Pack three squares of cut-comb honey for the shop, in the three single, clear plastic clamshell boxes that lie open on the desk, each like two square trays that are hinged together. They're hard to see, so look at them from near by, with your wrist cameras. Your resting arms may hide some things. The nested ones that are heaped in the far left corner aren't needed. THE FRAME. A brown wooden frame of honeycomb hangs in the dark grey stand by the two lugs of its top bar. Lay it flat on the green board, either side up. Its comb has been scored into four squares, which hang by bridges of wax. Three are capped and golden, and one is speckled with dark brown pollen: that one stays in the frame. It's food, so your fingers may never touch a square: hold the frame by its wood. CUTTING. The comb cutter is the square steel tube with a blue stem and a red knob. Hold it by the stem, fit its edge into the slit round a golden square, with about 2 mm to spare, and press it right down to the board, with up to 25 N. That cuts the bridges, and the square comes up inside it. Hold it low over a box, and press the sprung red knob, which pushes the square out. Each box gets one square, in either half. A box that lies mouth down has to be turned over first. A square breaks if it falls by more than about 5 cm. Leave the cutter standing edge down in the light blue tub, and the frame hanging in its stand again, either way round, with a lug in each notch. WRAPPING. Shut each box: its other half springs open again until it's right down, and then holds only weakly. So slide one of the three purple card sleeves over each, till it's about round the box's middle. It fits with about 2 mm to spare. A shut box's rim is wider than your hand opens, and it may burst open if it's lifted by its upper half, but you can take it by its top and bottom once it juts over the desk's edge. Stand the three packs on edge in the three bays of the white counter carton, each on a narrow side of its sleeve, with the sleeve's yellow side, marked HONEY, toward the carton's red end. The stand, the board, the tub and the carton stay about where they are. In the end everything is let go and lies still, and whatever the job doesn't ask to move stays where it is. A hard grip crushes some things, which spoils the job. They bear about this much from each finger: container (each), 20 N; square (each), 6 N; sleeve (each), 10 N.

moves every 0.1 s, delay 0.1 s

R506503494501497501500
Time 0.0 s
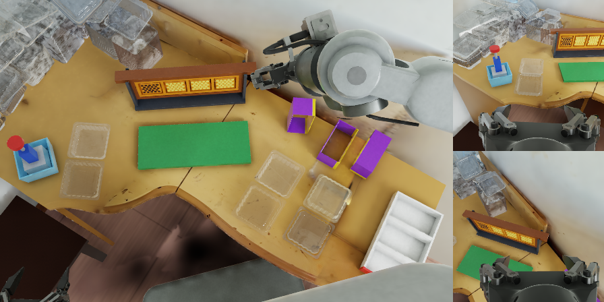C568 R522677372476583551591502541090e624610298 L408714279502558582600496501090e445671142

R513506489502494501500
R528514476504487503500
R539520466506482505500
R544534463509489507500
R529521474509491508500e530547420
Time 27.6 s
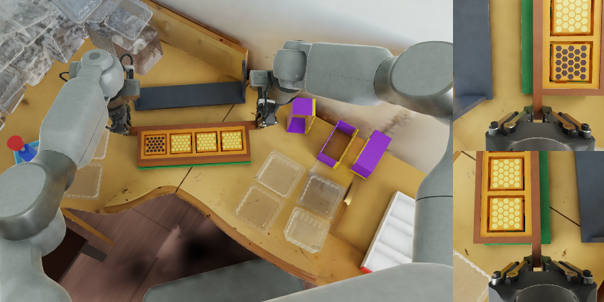C568 R518761381481598499495500600014e575622328 L430759374504600500508500400014e423656292

R500506502 L499505501
R500506502 L499505502
R500506502 L499506502
R499504502 L499504501
R499502502
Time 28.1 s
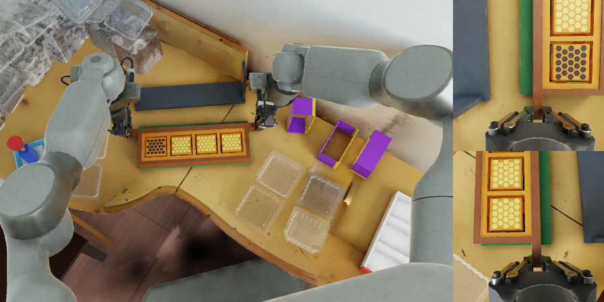C568 R518764381481598499495500600014e574624329 L430762374504600500508500400014e426657292

R499501502
R499500502
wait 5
R499500501501500500527 L499500501500500500526
R499500501501500500527 L499500501500500500526
R500500499500500500522 L499500500499499500522
R501500498500500500506 L501500499499500500506
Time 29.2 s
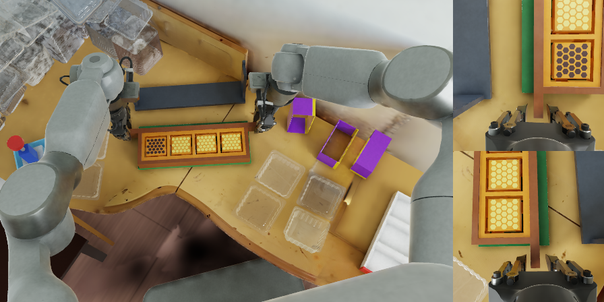C568 R518764382481598500495499600037e574625329 L429762375504600501508500400036e426657292

hold
hold
hold
hold
hold
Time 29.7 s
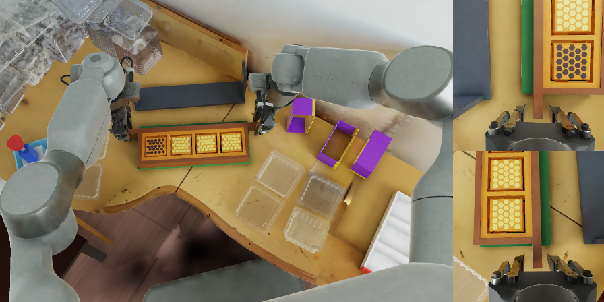C568 R518764381481598500495499600040e574624328 L430762375504600500508500400039e427657292

R501494501 L500494500
R502489501 L501489500
R505476501 L500475502
R508466501 L500465502
R514468494501503508466 L495468496505497494516
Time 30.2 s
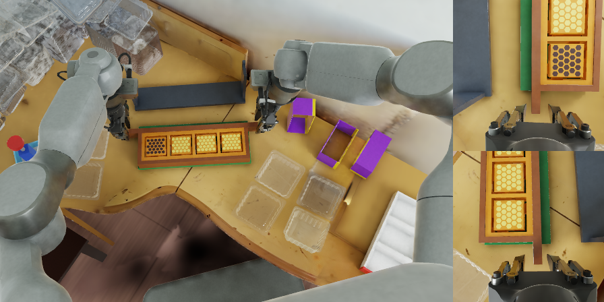C568 R520756381481598500495499600040e581621326 L429754374503600499509499400039e417655287

R520476486502505515466 L492476488509494488516
R524489481501509522478 L482486476513492483511
R520495485501511527500 L486492472516491479500
R518500487501512527500 L485496468515489478500
R517503487501511526500 L485495470514488479500
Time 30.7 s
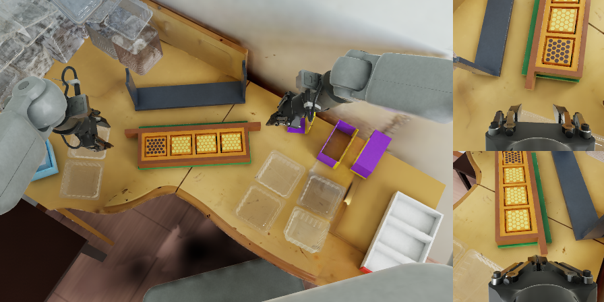C568 R525748376448585507506496600002e603619317 L419748365527593523526516405054e390654265

R513503488500509522500 L483494474514486481500
R514505491500508517500 L480495476513484482500
R509503496500505511500 L479496478512481483500
R508505496499504506500 L477496480511479484500e489505444
R503502499500502503500 L477497482509478486500e493504451
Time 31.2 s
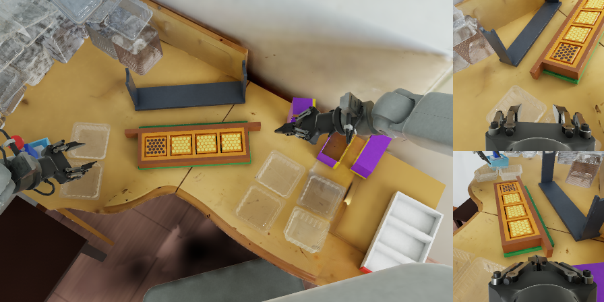C568 R529749371425564515519499598002e617629308 L408746352542571557561525424054e376657231

R502502499 L476497484507477487500
L477495487506476488500
L476497489505475489500
L477497491504475490500
L476497492502474491500
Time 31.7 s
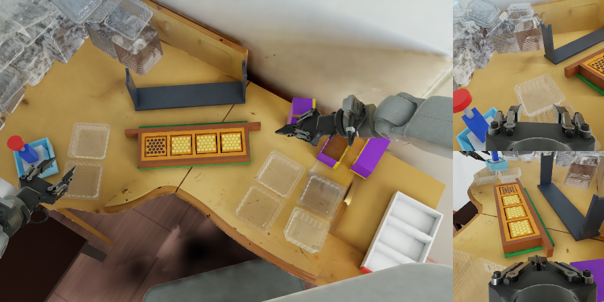C568 R530749371424563516520500598002e617630307 L394745344520553583594514468054e374657212

L476495495500473493500
L477496497498473494500
L479495499498475494500e505511493
L478495499498475494500e506515496
L482495500498479495500
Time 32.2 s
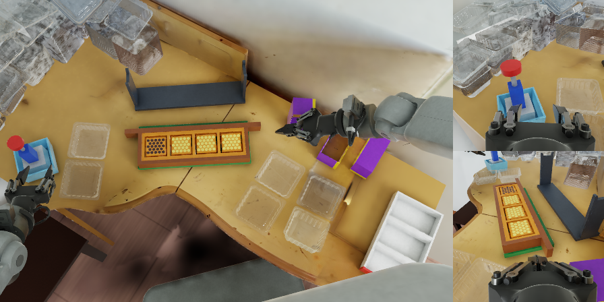C568 R530749371424563516520500598002e617630307 L381743342486554583599504514054e375658207

L486495501498483496500
L491496501499489497500
L496497502500494498500
L497498501500497500500
L499498501
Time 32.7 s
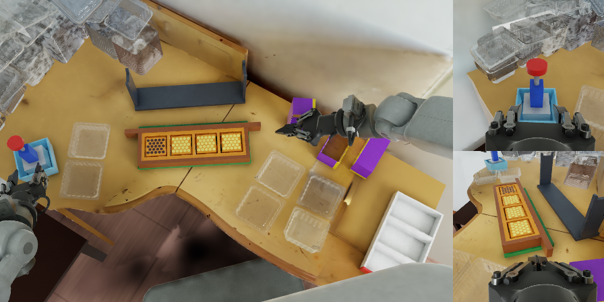C568 R530749371424563516520500598002e617630307 L376742341471557577593499536054e377663209

L500498501
L500498501
L500498501
L500498501
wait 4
L495508512501500499500
L492514521
L490513515
L492511511500499500488
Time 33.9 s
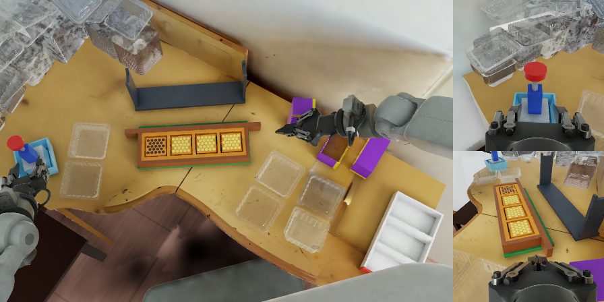C568 R530749371424563516520500598002e617630307 L375744347471556578593497536054e378666212

L494512511500499500488
L495512511499500500491
L495508507
L495506506
L498507505
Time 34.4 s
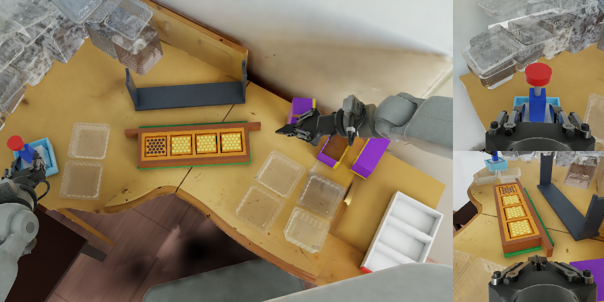C568 R530749371424563516520500598002e617630307 L371748352471556577593498537042e380670217

L499507504
L498506503
L498506504
L498506504
L499505503
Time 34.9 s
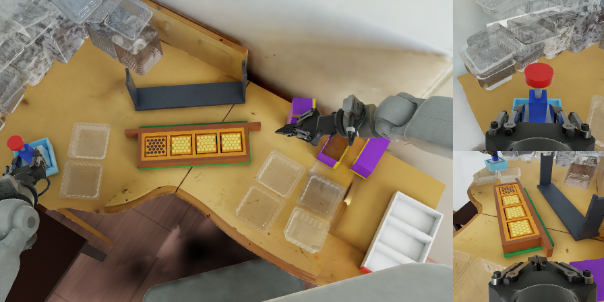C568 R530749371424563516520500598002e617630307 L371750355471556577593498537042e381672219

L499504501500500500460
L500503499500500500460
L500502499500500500470
L500502499500500500474
L500502499500500500474
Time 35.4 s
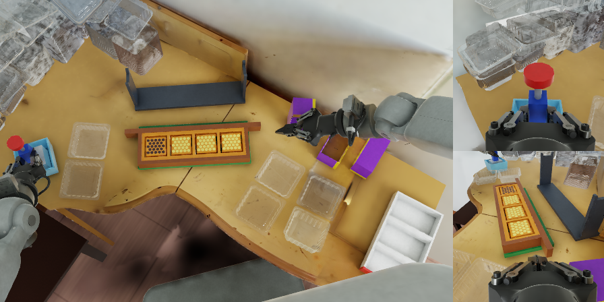C568 R530749371424563516520500598002e617630307 L370751356471556577593498537026e382672220

L500502499500500500474
L500502499
L500502499
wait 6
R500499498 L501495499
R500498497 L501490499
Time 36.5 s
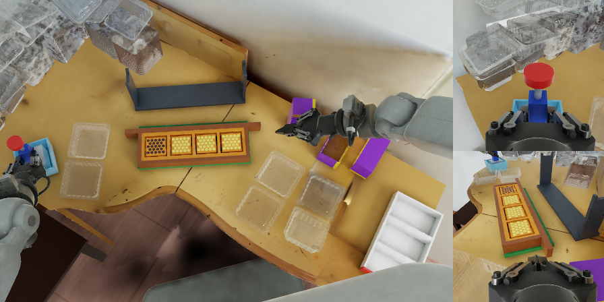C568 R530749371424563516520500598002e618630307 L370751356471556578593498537026e382672219

R500494491500499502500 L501475500
R500491487501499503500 L500460503
R501492487 L505453507
R500493490500499502500 L513454509
R499495496 L538471510501501498490
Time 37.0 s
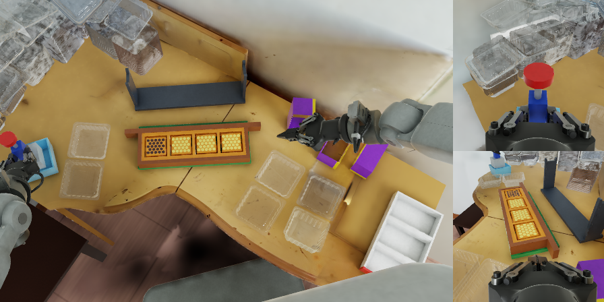C568 R531746367422560516520500598002e621629304 L372740354470558576593499537026e380669217

R499499498 L557485512501502497490e513522508
L569492513501503497490e519530511
L567494511501502497490
L565492511501502497490
L565492511501503498490
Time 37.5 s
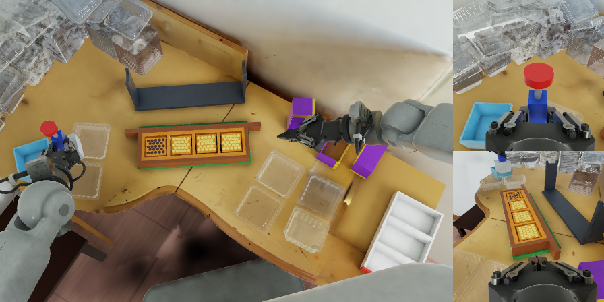C568 R531746366421560516519500598002e621629304 L403737359475560576593495535026e387679224

L565492511501503498490
L565493511501503498490
L565493510501503498490e529523520
L564493509501504498490e531522520
L564494508501504499490
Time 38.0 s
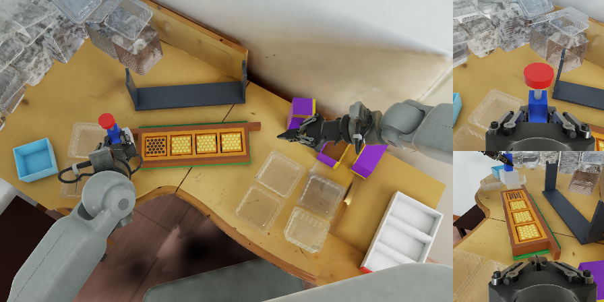C568 R530746366421560516519500598002e621629304 L433736363480561577595492531026e399689234

L563496507501504499490
L564496508501505499490
L561495508501504500490
L562495506501505501490
L563496505501506502490
